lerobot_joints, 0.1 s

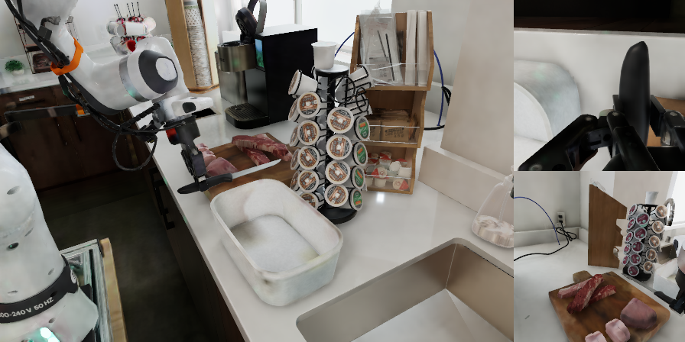R joints 21 -8 12 -152 -26 135 52, 350 155 79, 7 -34 -94, 0 94 -34, 28. Camera 199 -550 512, 34 80 -50, 90 -43 -8
{"j1.pos": 21.4, "j2.pos": -7.7, "j3.pos": 11.7, "j4.pos": -152.3, "j5.pos": -26.3, "j6.pos": 134.7, "j7.pos": 52.0, "grip.pos": 32}

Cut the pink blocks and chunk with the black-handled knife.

{"j1.pos": 21.2, "j2.pos": -8.4, "j3.pos": 10.8, "j4.pos": -152.6, "j5.pos": -23.7, "j6.pos": 136.2, "j7.pos": 49.1, "grip.pos": 0}
